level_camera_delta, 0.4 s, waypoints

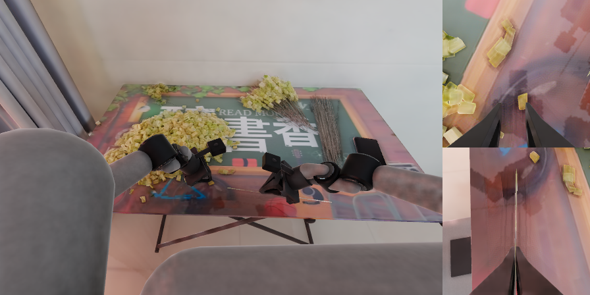R 123 538 343, -70 71 11, 15 0 99, 1. L -42 553 404, 44 87 22, 40 3 -92, 22. Base. Camera 586, 0 72 69, 100 0 0

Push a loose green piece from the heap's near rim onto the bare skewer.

R500500500500500500499 L502509500500497500501
